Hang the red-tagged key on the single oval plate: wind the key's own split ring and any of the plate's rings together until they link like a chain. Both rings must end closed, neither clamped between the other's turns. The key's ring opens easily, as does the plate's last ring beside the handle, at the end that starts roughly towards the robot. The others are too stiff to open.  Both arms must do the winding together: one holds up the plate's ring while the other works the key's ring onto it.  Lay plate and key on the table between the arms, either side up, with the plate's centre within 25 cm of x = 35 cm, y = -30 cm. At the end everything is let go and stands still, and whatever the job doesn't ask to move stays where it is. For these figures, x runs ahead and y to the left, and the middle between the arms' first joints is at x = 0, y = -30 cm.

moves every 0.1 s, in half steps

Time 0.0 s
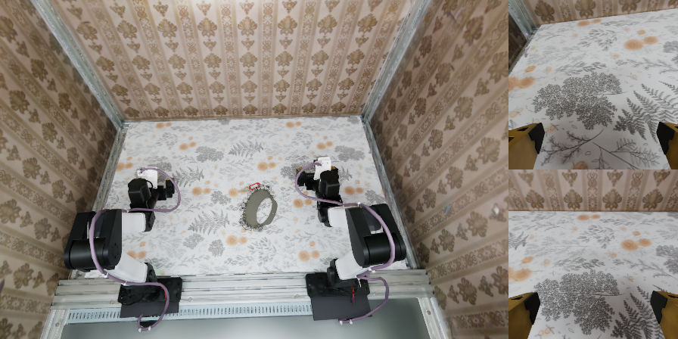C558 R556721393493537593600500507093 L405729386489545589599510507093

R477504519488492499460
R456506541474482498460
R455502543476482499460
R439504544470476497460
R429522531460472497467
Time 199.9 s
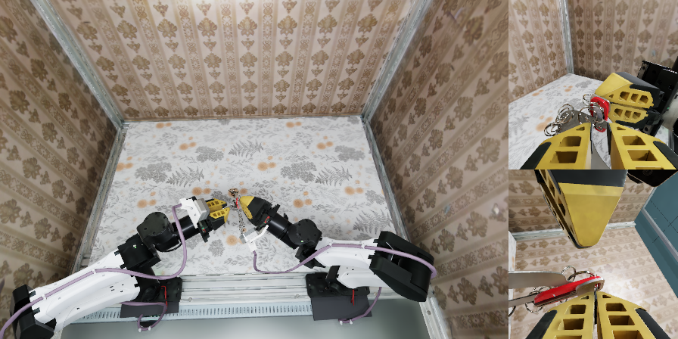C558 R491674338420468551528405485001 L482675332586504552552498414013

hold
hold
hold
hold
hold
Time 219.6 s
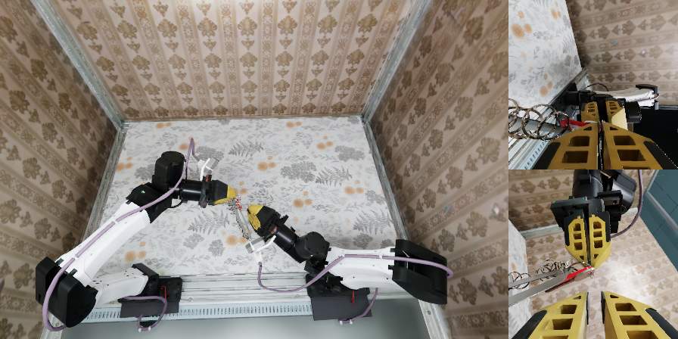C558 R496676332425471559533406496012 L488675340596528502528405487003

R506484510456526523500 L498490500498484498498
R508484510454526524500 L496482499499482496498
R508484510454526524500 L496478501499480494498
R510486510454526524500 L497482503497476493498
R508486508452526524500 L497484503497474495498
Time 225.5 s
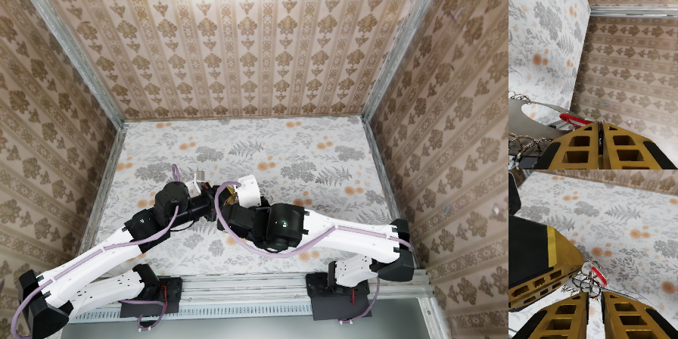C558 R493675336472564572594503534012 L488676342581530551521405523002

R490498506497484514500
R485498503499488512500
R483500502500490508500
R485498501500492508500
R487500501501492506500
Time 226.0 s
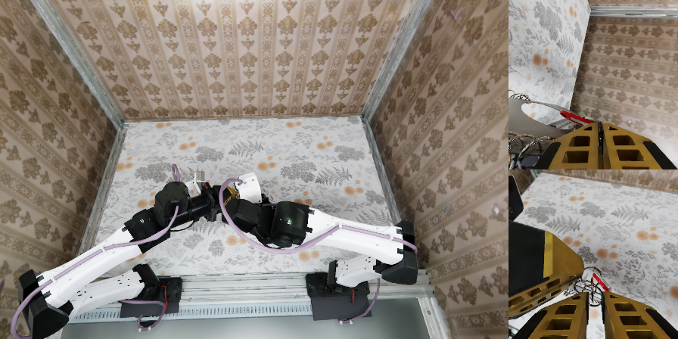C558 R492676338468563570593506537012 L488676342581530551521405523002

R492500500501494506500
R492498498501494504500
R495494497501496506500
R495494497501496506500
R495494497501496506500
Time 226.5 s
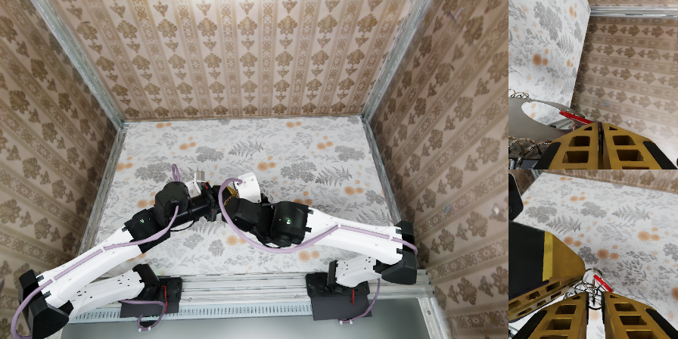C558 R492677338467563570592506538012 L488676342581530551521405523002

R497494497501496506500
R497494497
R498494498
R498496498
hold
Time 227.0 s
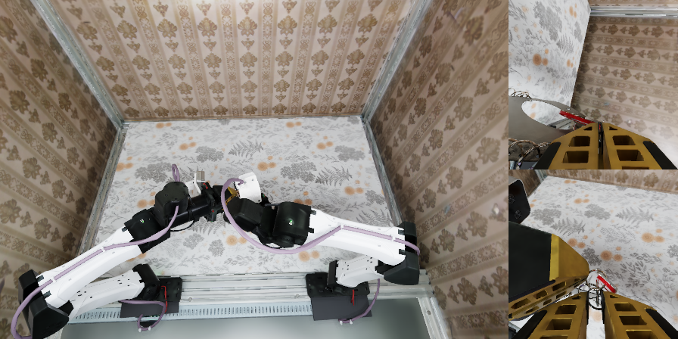C558 R491676338464562570592509539012 L488676342581530551521405523002

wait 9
R504500501
R504502501
R504502501500500498495
R502500500500500500495
hold
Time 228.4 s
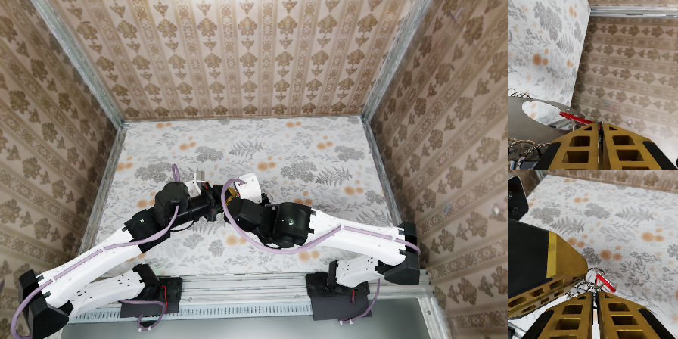C558 R491676338464562570592508539005 L488676342581530551521405523002

hold
hold
hold
R502498500500500500496
hold
hold
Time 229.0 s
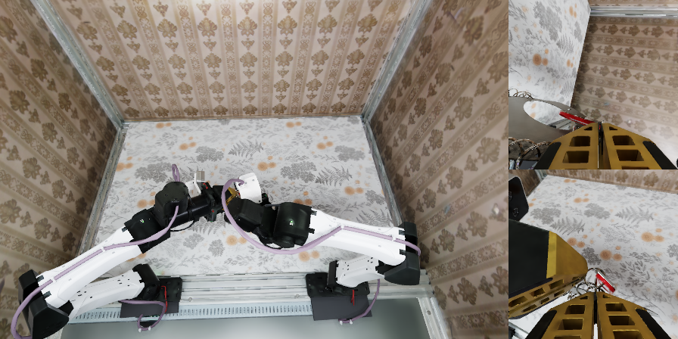C558 R491676338464562570592508539002 L488676342581530551521405523002

hold
hold
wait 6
R500500500502494500499 L500500500500502500499
R500500498503490503499 L500500498500506500499
R501500496505484505499 L501500496500510500499
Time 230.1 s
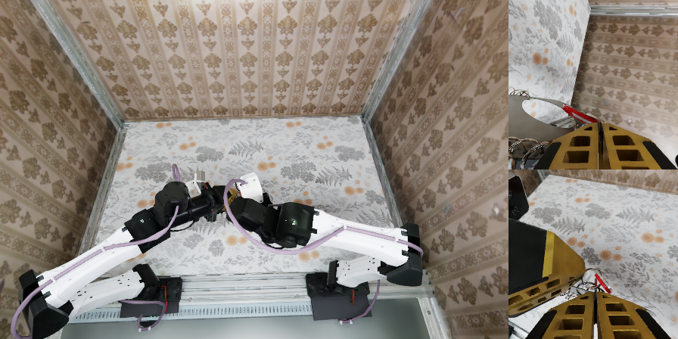C558 R492676338463562569591508541002 L488676342581530550521405523002

R497500495506478508499 L501500496500514502499
R495500495506474508499 L500500498502516502499
R495502495508470508499 L501500496502518502499
R495504495511466507499 L503502497502520502499
R497508495511464505499 L505506497501522504499
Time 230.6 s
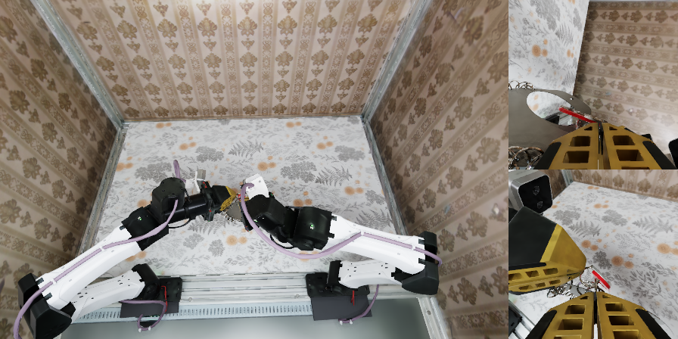C558 R493676337446555564581513557002 L487675341586530542523405520002

R497508495513464505499 L505506497501522504499
R497508495514462503499 L505506497501524504499
R497508493516460504499 L503506495501524504499
R497508493516460504499 L503506495502526502499
R495510493516460504499 L504506493502526502499
